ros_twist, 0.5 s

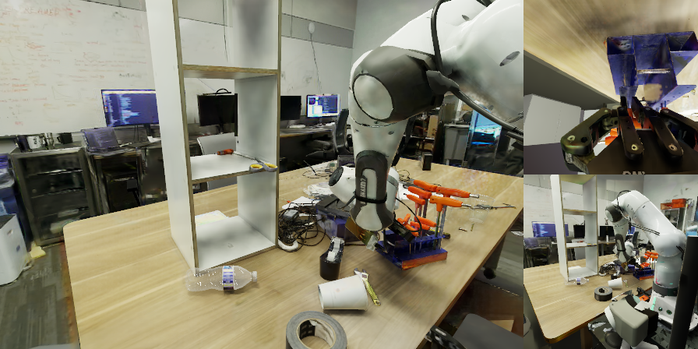R 433 -379 99, -34 -69 -64, 90 -43 -2, 10. Camera 86 453 536, 78 -56 -28, -59 -81 0

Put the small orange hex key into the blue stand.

twist: {linear: {x: 0.000, y: 0.000, z: 0.000}, angular: {x: 0.00, y: 0.00, z: 0.00}}
gripper: {position: 0.000}
